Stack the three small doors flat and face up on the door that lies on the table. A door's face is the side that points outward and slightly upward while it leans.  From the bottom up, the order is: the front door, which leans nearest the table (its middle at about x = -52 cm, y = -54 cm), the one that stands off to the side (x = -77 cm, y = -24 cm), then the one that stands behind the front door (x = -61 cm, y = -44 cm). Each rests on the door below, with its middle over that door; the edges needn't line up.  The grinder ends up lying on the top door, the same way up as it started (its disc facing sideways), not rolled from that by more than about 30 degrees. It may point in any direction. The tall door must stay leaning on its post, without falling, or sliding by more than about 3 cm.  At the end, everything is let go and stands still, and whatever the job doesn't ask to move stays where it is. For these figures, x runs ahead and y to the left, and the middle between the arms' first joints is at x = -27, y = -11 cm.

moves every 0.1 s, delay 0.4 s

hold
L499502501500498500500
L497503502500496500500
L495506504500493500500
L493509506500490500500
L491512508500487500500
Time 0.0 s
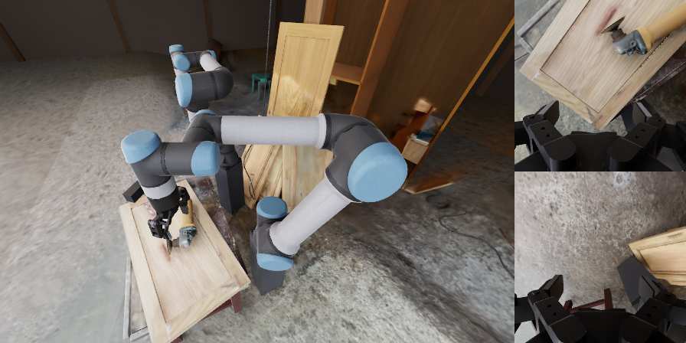C541 R392633575500600500600500509085 L440634345501600500529500596085

L489515510500484500500
L487518512500482499500
L486520514500479499500
L485523516500477499500
L484525518500474499500
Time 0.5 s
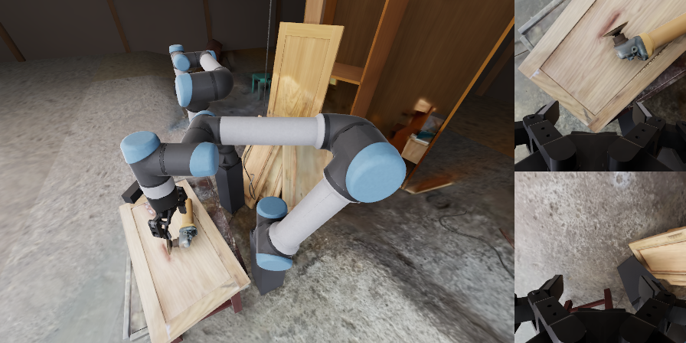C541 R392633575500600500600500509085 L438636347500600500519500598085

L483527520500472500500
L483528522500470500500
L483529523500469500500
L483531525500467499500
L484532526500466499500
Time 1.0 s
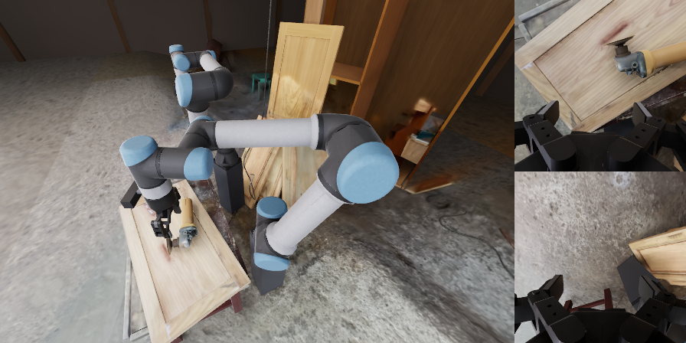C541 R392633575500600500600500509085 L433641351500600500496500600085

L485533527500465499500
L486534528500464499500
L487535528500463500500
L488535529500462500500
L489535529500462500500
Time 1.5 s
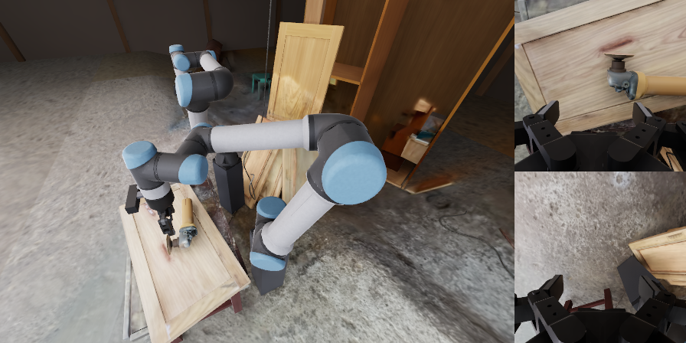C541 R392633575500600500600500509085 L428649357500600500466500594085

L491535530500462500500
L492535530500462499500
L494535530500462499500
L495534529500463499500
L497534529500463499500
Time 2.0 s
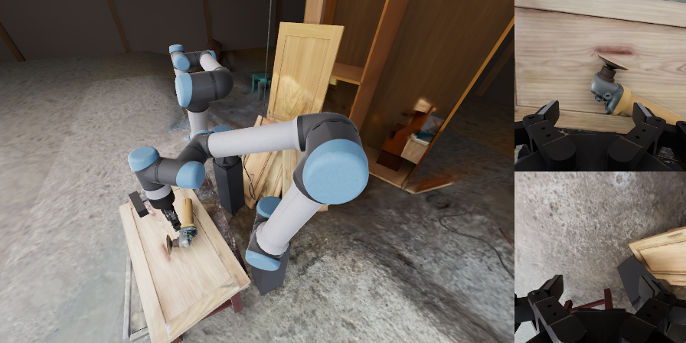C541 R392633575500600500600500509085 L423659367499600500430500571085

L498533528500464499500
L499532527500465500500
L501531526500466500500
L502529524500468500500
L503528523500469499500
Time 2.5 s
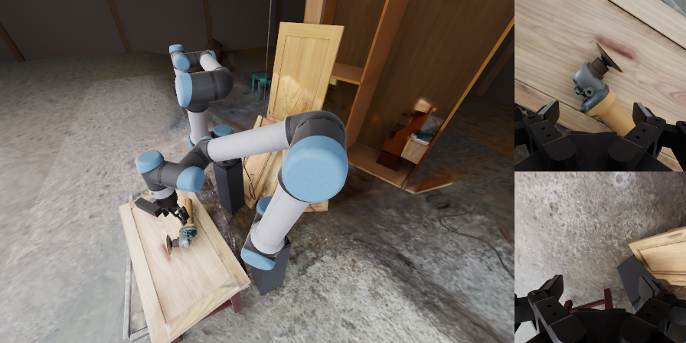C541 R392633575500600500600500509085 L421668375500600500409500542085

L503526521500471499500
L504524520500473499500
L504522518500475499500
L505520516500477499500
L505519514500480499500
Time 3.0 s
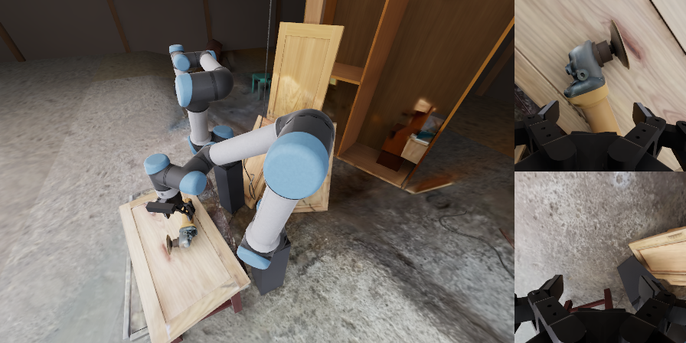C541 R392633575500600500600500509085 L421677382499600500400499508085

L505516512500483499500
L504514510500486500500
L504511508500489500500
L504509506500492500500
L503507503499495499500
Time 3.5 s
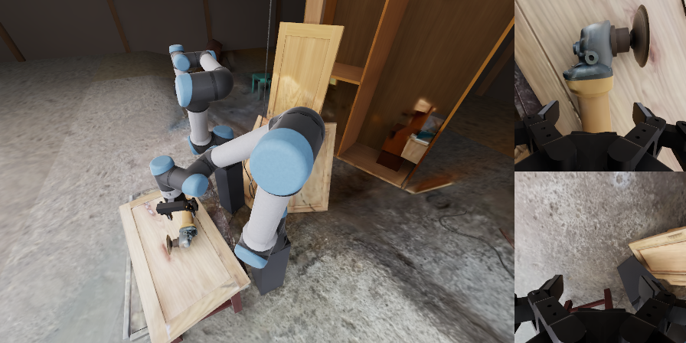C541 R392633575500600500600500509085 L421682388500600500402500482085

L503505502499497499500
L502504501
L502503500
L502502500
L502502499
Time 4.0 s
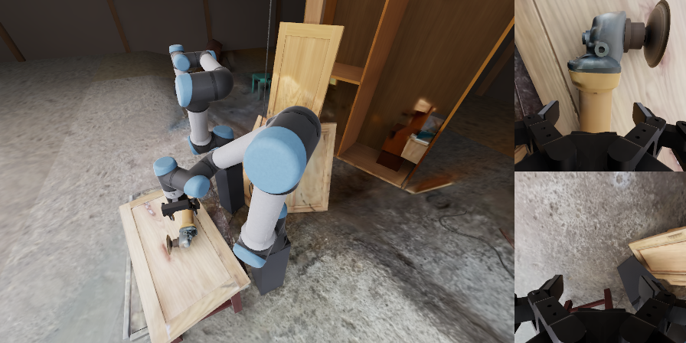C541 R392633575500600500600500509085 L422685390499600500404500471085

L502502499
L501501499
hold
hold
hold
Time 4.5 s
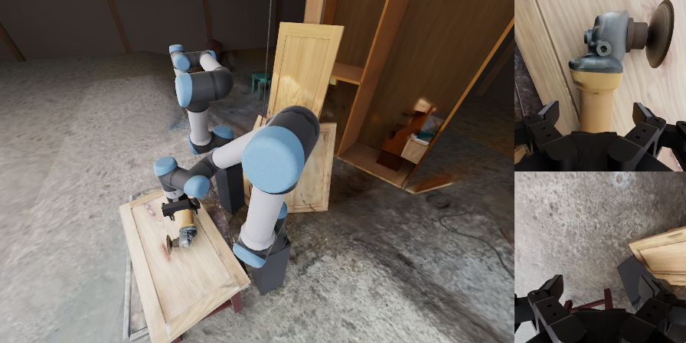C541 R392633575500600500600500509085 L422686390500600500404500470085

hold
L500506500500500500492
L500512501500500500492
L500517501500501500492
L499521502
L499523502501501501495
L499524502
L499524502
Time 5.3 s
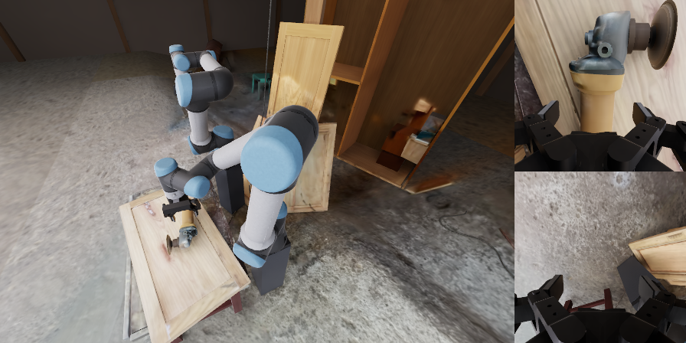C541 R392633575500600500600500509085 L422687390500600499404500471083

L500524502500501500500
L500518502
L500518502
L500517501
L500514501
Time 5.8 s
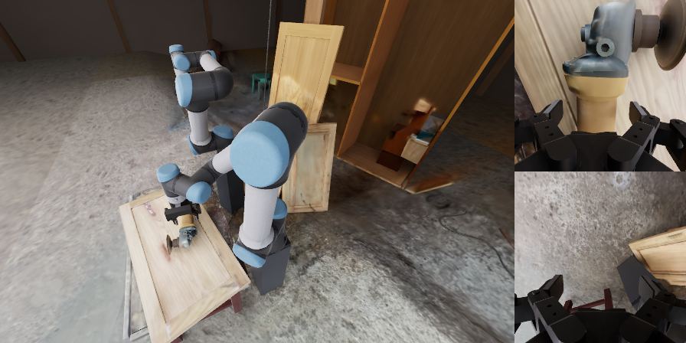C541 R392633575500600500600500509085 L422694390500600500404500471077

L499512501
L499509501
L499506501500500500460
L500504501500500500460
L500502501500500500460
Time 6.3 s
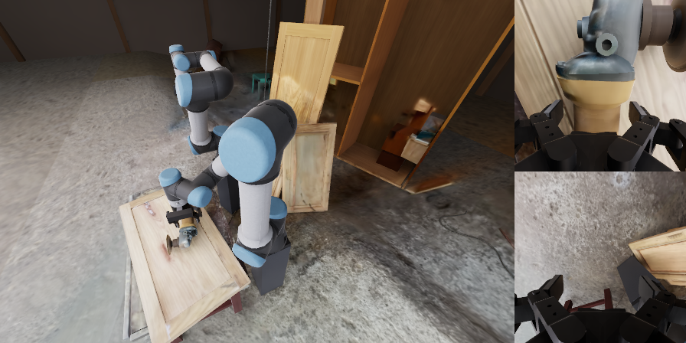C541 R392633575500600500600500509085 L422699391500600500404500472076

hold
L500500500501500501460
L499500500501500501460
L499500501501500501460
L499500501500500500460
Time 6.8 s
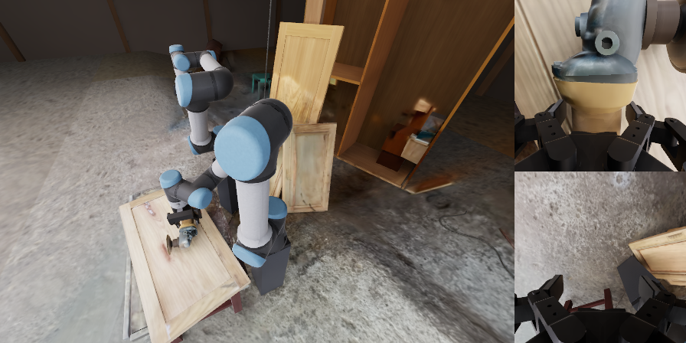C541 R392633575500600500600500509085 L422701391501600499404500472061

L499499501500500500460
L499499500
hold
hold
hold
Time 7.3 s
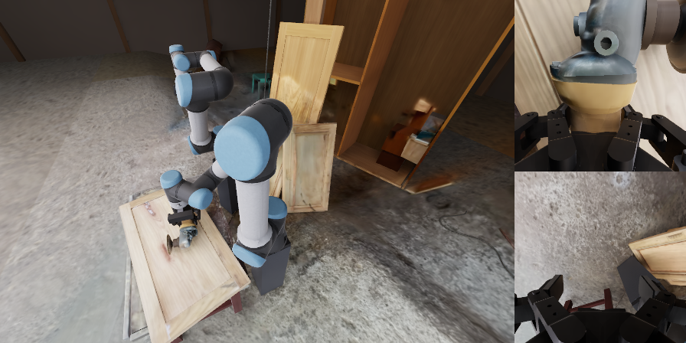C541 R392633575500600500600500509085 L422701391500600500404500472048

L499493500
L499487500
L501475496
L503463492
L503467492
L502475493
L501484496
L500491498
L499494499
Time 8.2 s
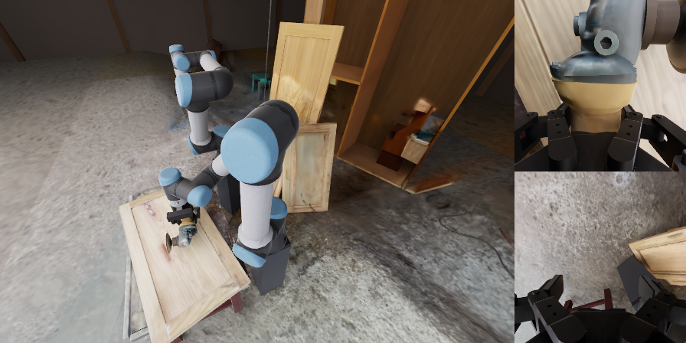C541 R392633575500600500600500509085 L423696390501600499404501472048

L499496500
L499497500
L499498500
hold
hold
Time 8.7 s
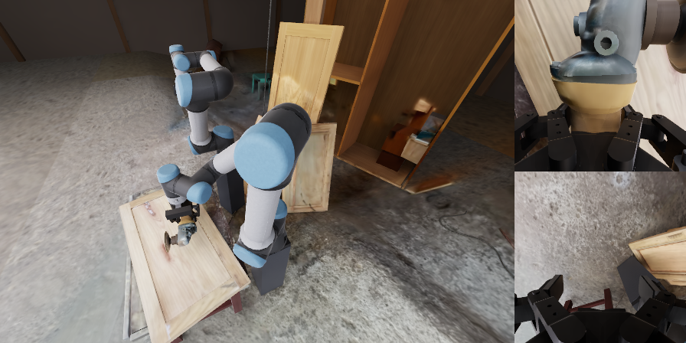C541 R392633575500600500600500509085 L424692388501600499404501472048

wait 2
L500501497
L501501487500502500490
L504502472500503500490
L508502454500506500490
L514503437500508500490
L521504423500509500490
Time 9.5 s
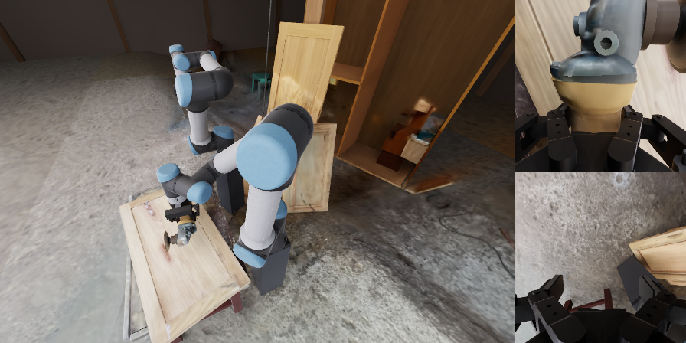C541 R392633575500600500600500509085 L423692388500600500404500472048

L529505413500511500490
L538506408500512500490
L546506407500512499490
L552507410500513499490
L556507417500512499490
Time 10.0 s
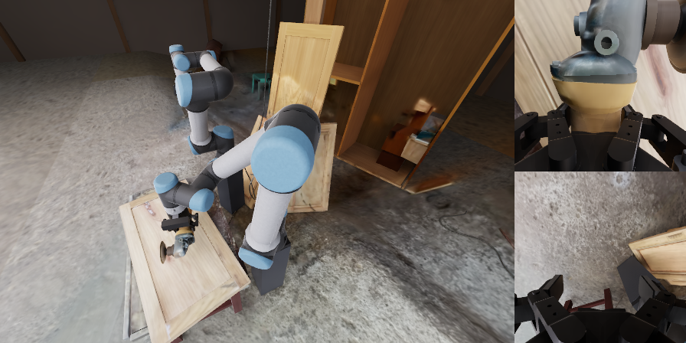C541 R392633575500600500600500509085 L425692374500600500402500478048

L557507427500512499490
L555506439500510499490
L548506452500508500490
L537505466500506500490
L526504479500504500490
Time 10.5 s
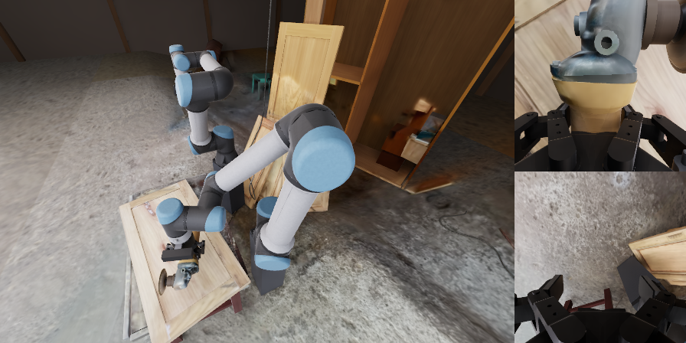C541 R392633575500600500600500509085 L438693346500600500400500491048

L516503488
L509502494
L505502498
L503502499
L503502500
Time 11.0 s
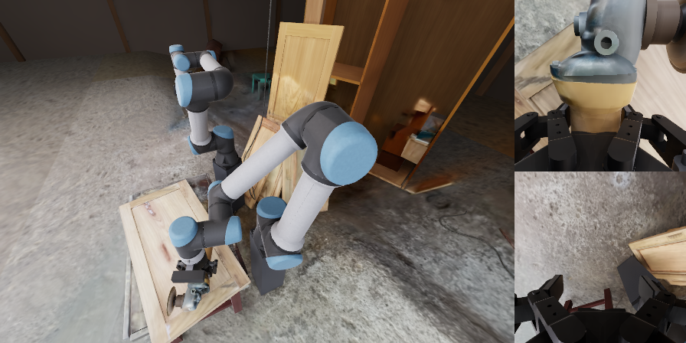C541 R392633575500600500600500509085 L450694333499600500400499499048

L502501500
L502501501
hold
hold
L500506500
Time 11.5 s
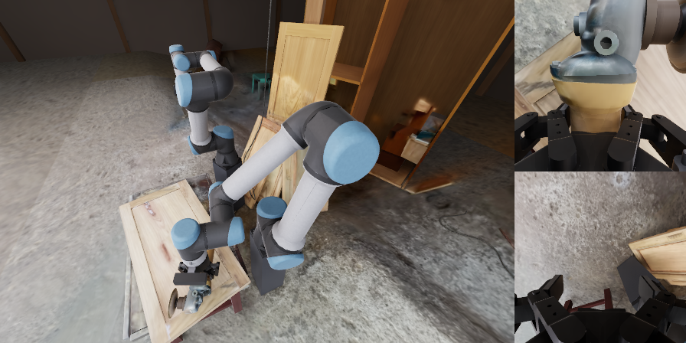C541 R392633575500600500600500509085 L452695331499600500400499500048

L500512500
L499518500
L499518500
L499516500
L499513500
L500509500500500499524
L500506500500500499524
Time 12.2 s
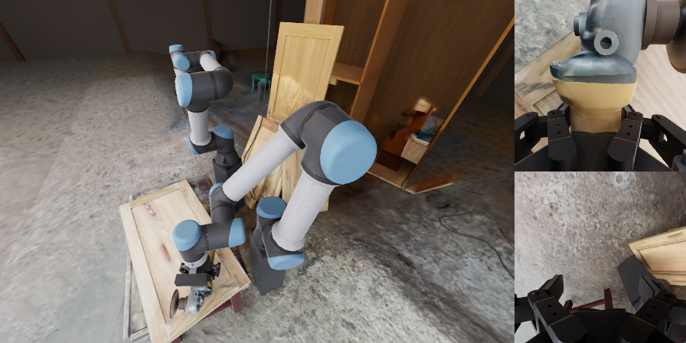C541 R392633575500600500600500509085 L452698332500600500400500500048

L500503500500500500524
L499502500500500500524
L499501500500500500524
L500501501500500500513
hold
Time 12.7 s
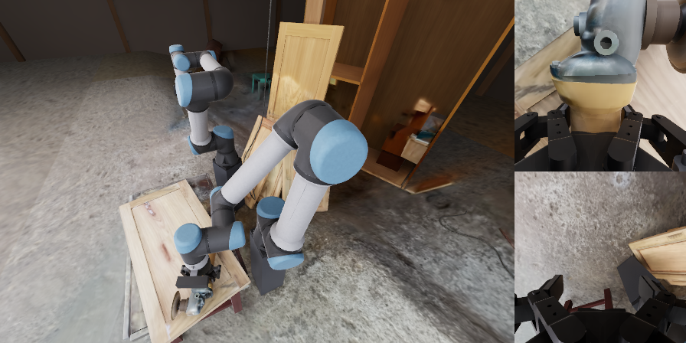C541 R392633575500600500600500509085 L452700331500600500400500500048

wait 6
L500488500
L500475500
L500452499
L499432499
L499417499500500500474
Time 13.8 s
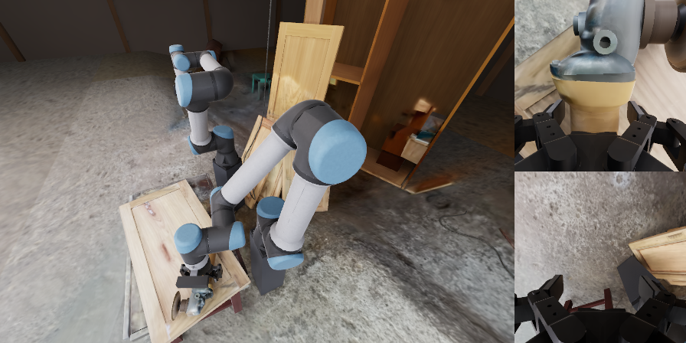C541 R392633575500600500600500509085 L452701332500600500400500500072

L499407499500500500474
L500426500500500500474
L500447500
L500469500500500501481
L500483499
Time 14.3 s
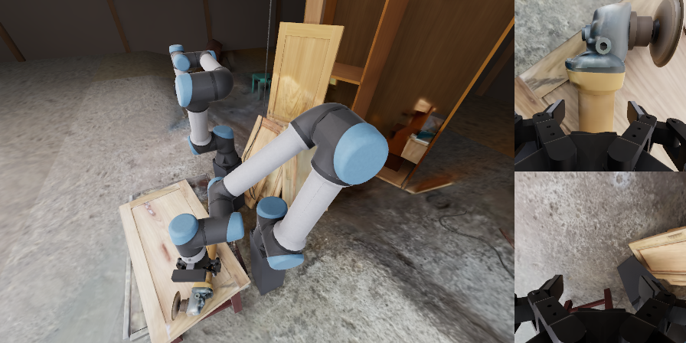C541 R392633575500600500600500509085 L452687332500600500400500500072

L499491499
L499495499
L499497499
hold
hold
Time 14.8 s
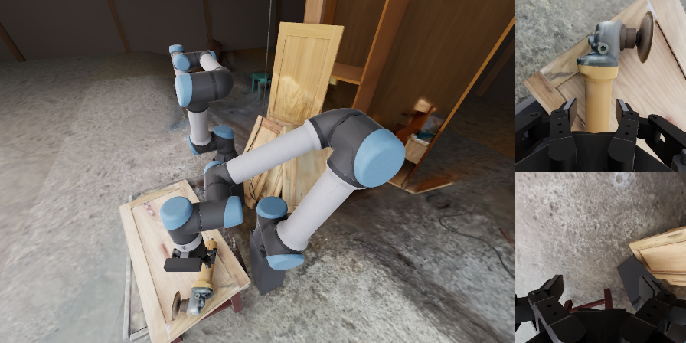C541 R392633575500600500600500509085 L452672332501600500400501500046

hold
hold
hold
R501502502
R504507508498499497500
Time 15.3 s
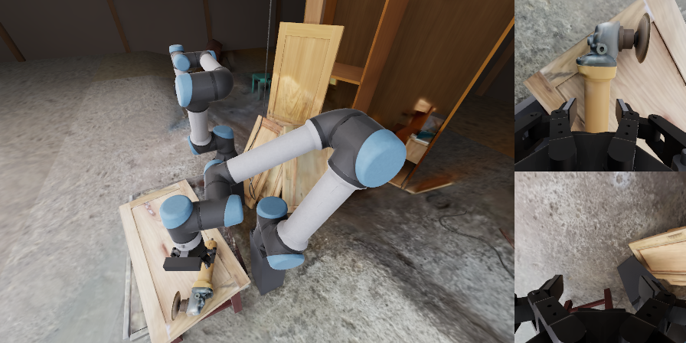C541 R392633575500600500600500509085 L452671331499600500400499500046

R508515517495498494500
R514525527491497490500
R521535538486495486500
R529546547482494483500
R537557555477492480500
R546568559473490479500
R554578561468488479500
R562587560464486479500
R570595556459484481500
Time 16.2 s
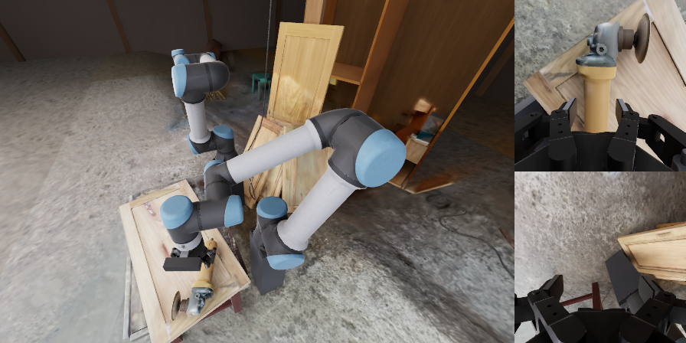C541 R398643585514598487598488514085 L452671331500600500400500500046

R556575541468488486500
R561580536465487488500
R566586530462486490500
R574598525456485492500
R560579518464488494500
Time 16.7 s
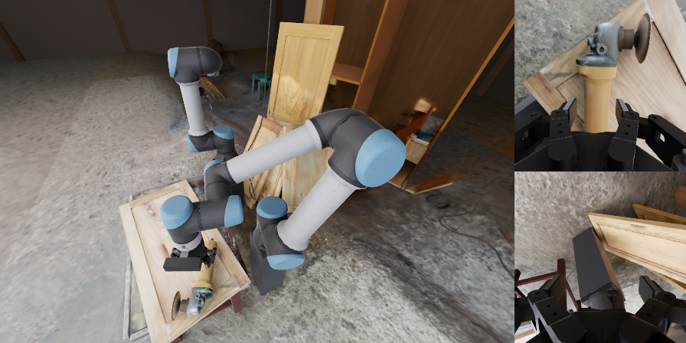C541 R413665602535585461592476532085 L452671331500600500400500500046

R564585512461487496500
R566590504458487499500
R571599497454487501500
R574605489451487504500
R557582488462490504500
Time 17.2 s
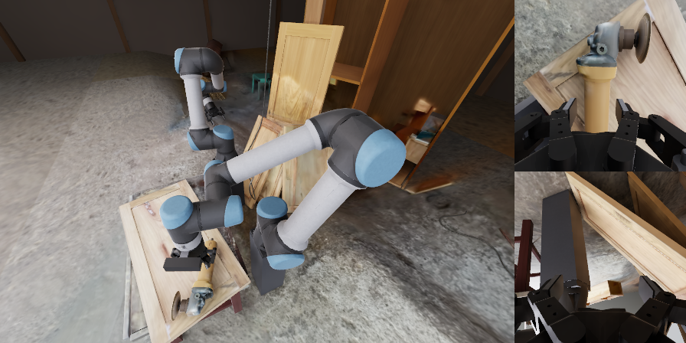C541 R434693611552558437583485554085 L452671331500600500400500500046

R554580482463491506500
R551578477464492507500
R549578472464493509500
R546576469465494509500
R540568468469495509500
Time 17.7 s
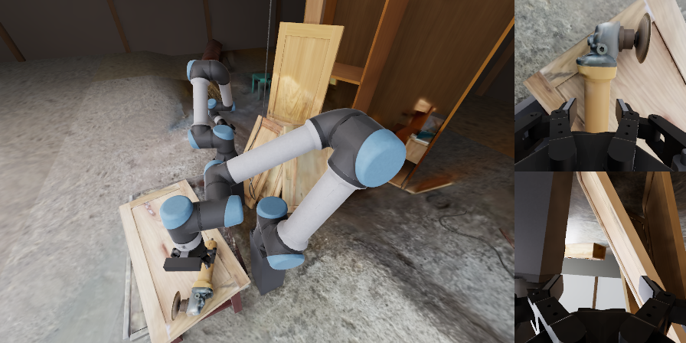C541 R452718610559530425576511564085 L452671331500600500400500500046

R532556472474496508500
R523541478481497506500
R515526485488498504500
R509515492493499503500
R505508496497499502500
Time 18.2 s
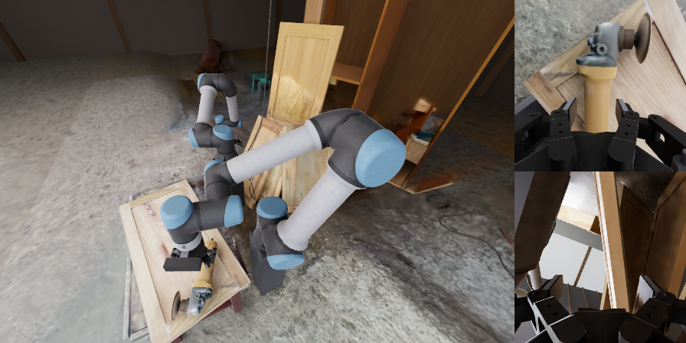C541 R466741601563507423569540560085 L452671331500600500400500500046

R503504498
R502503499
R501502499
hold
hold
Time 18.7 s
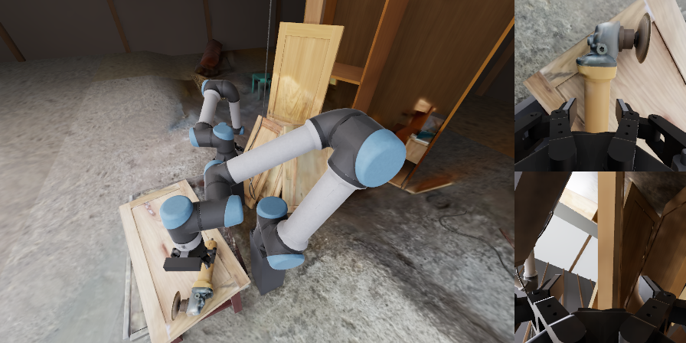C541 R470749597565500424566550556085 L452671332500600500400500500046

hold
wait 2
R504499496500500499462
R508499491500500499462
R511498487500500499462
R514498484
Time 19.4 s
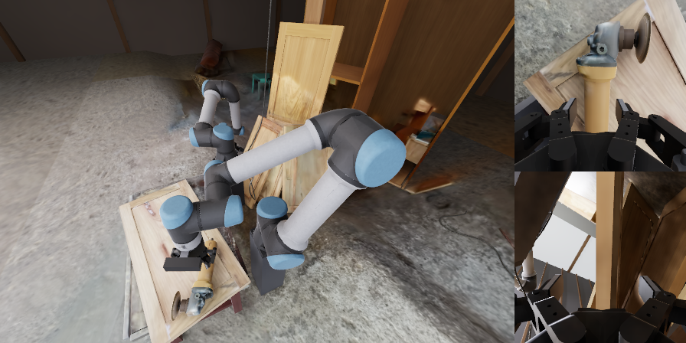C541 R470749597565500424565551556085 L452671332500600500400500500046

R514498484501500499470
R515498484501500499480
R515498485501500499494
R515498485501500500495
R514498486
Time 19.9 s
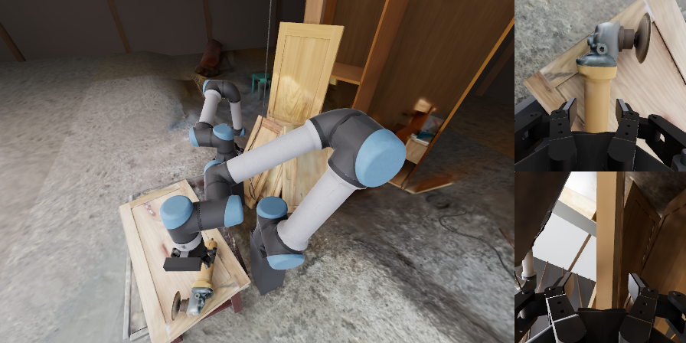C541 R473749594565500424565551556055 L452671332500600500400500500046

R513498487
R512498488
R511498489
R510498491
R509498492
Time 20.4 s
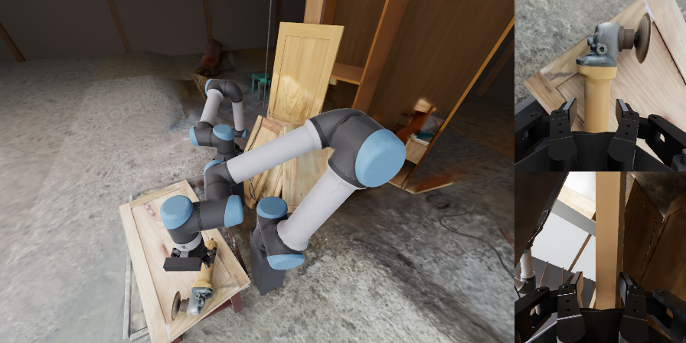C541 R477749588565499424566551556042 L452671332500600500400500500046

R509498493
R508498494
R507498495
R506498495
R505498496
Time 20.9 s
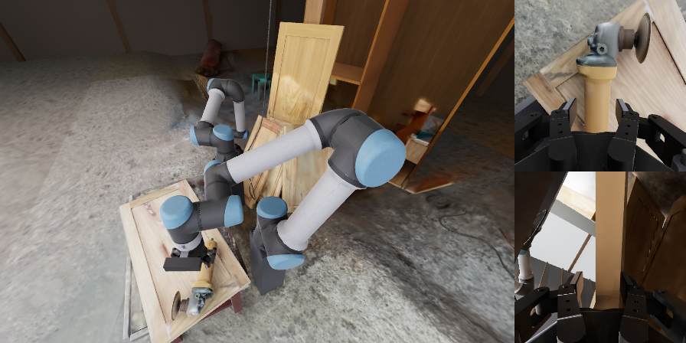C541 R480749585565500424565551556042 L452671332500600500400500500046

R505498497501500499492
R505498497501500499492
R505498498501500499492
R504498498
R504498498
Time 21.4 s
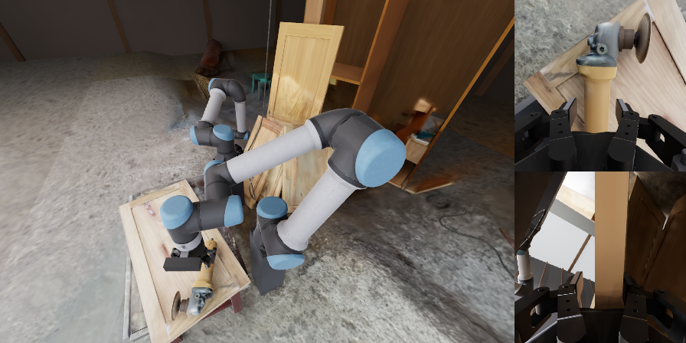C541 R482749582565500424565551556042 L452671332500600500400500500046

R503498499
R503498499
R502498499501500500466
R501498500501500500466
R501498500500500500466
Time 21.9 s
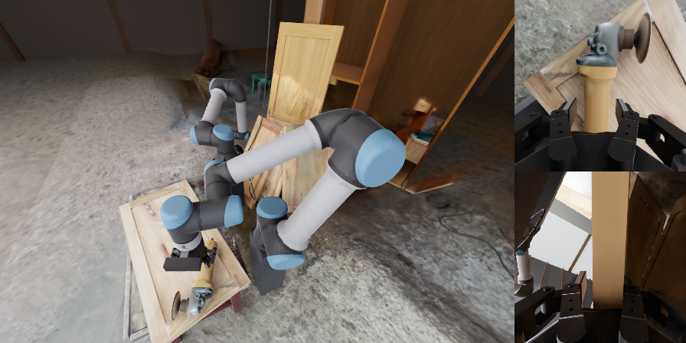C541 R483749581565500424566550556034 L452671332500600500400500500046

R501498501
R500498501500500500474
R500498501500501500481
R500499501500501500481
R500499501501500500481
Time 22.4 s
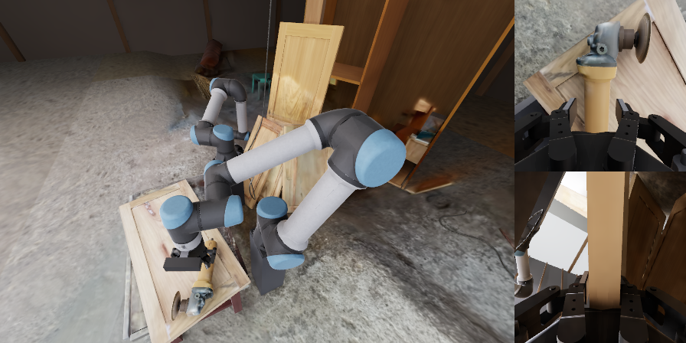C541 R484749581565500424566550557023 L452671332500600500400500500046

hold
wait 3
R500496501
R501493501501500499490
R501493501
R501495501
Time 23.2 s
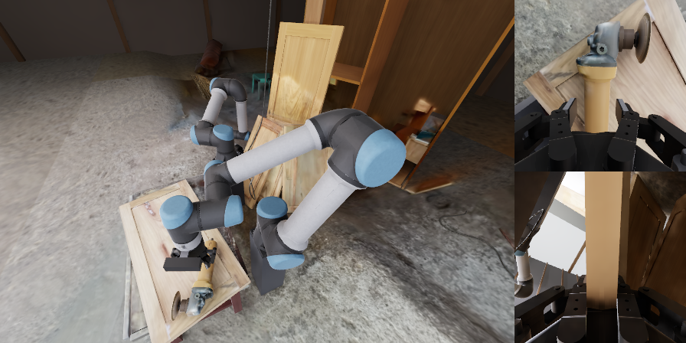C541 R484749581565500424566550556019 L452671332500600500400500500046

R500496500
R500498499
R500498499
R500499498
R500499498
hold
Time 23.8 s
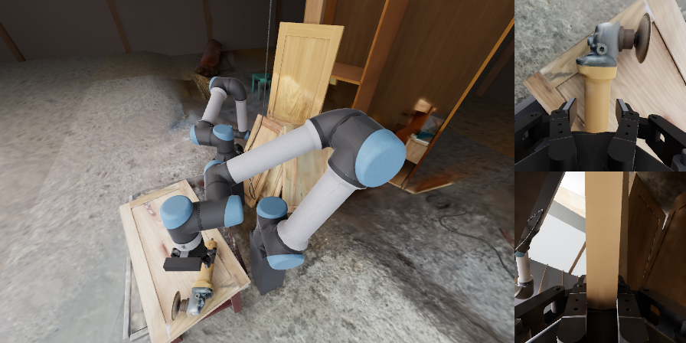C541 R484747581565501424566549557019 L452671331500600500400500500046

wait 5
R496501505
R492501509
R488501514
R488501514
R487501515
R486501516
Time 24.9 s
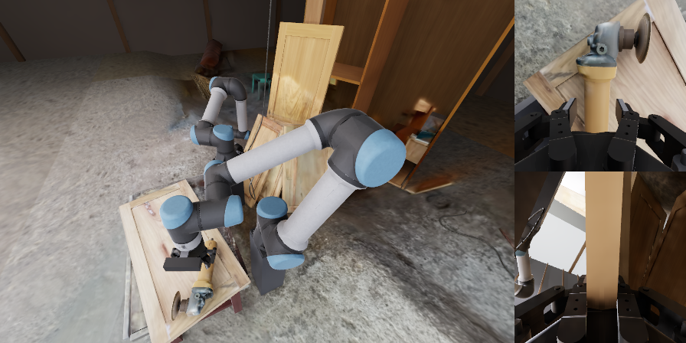C541 R484747581565500424566549557019 L452671331500600500400500500046

R485501517
R483501518
R483501519
R482501519
R482501520
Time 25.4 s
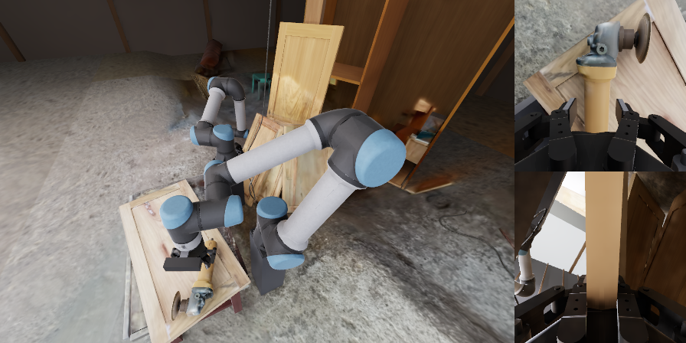C541 R481747585565500424566549557019 L452671331500600500400500500046

R484501517
R484501517
R484501517
R484501518
R483501519
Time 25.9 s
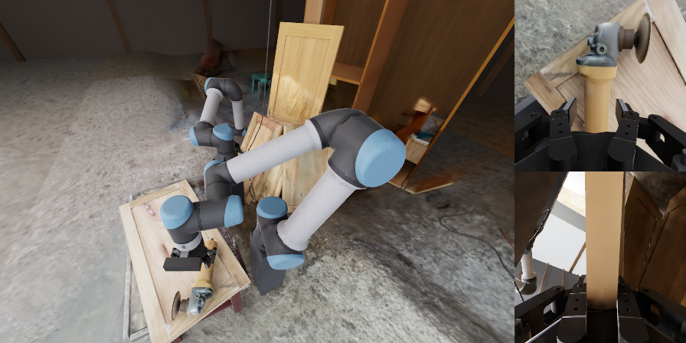C541 R476747591565500424566549557019 L452671331500600500400500500046

R483501519
R482501519
R482501519
R484501517
R484501517
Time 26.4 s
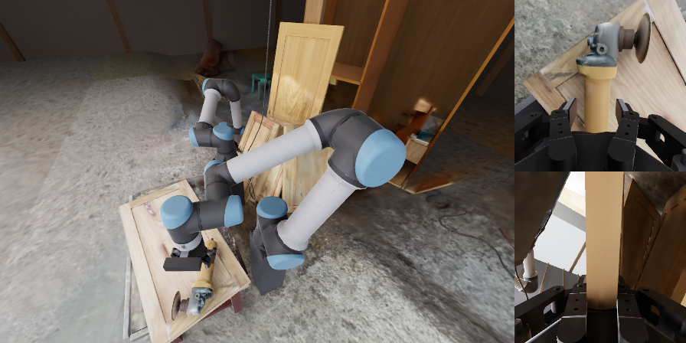C541 R472747596565500424566549557019 L452671331500600500400500500046

R484501518
R483501518
R483501519
R482501519
R482501519
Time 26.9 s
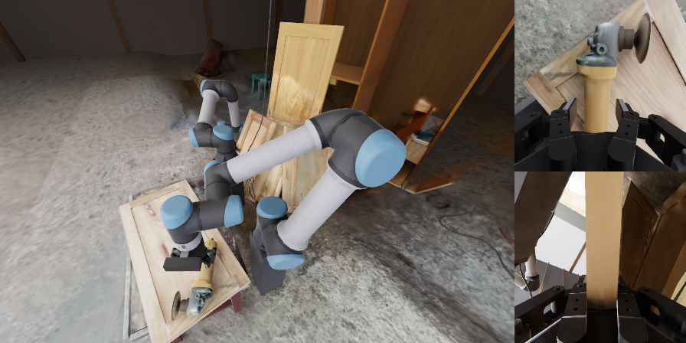C541 R467747601565500424566549557019 L452671331500600500400500500046

R482501519
R484501517
R484501517
R484501517
R483501518
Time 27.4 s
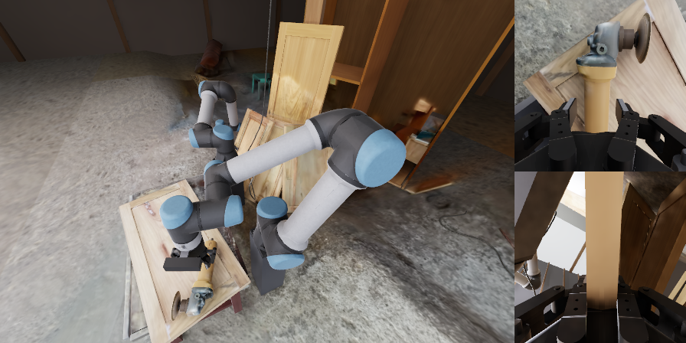C541 R462747607565500424566549557019 L452671331500600500400500500046

R483501519
R482501519
R482501519
R482501519
R484501517
